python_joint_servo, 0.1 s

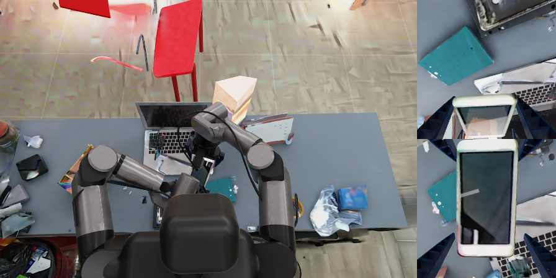R joints -90 -26 87 -50 72 -79 -29, 412 -38 159, -23 8 -97, 34 94 0, 100. L joints -94 35 -98 -123 -127 -68 -10, 303 0 155, 29 -11 -95, 35 94 0, 78. Camera 0 -45 1351, 39 -1 -92, -3 -100 0
right.servo_j([-1.571, -0.449, 1.518, -0.867, 1.259, -1.381, -0.498])
right.gripper.move(0.100)
left.servo_j([-1.640, 0.612, -1.711, -2.139, -2.208, -1.179, -0.170])
left.gripper.move(0.078)

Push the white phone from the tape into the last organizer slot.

right.servo_j([-1.602, -0.470, 1.505, -0.874, 1.246, -1.420, -0.498])
right.gripper.move(0.101)
left.gripper.move(0.036)
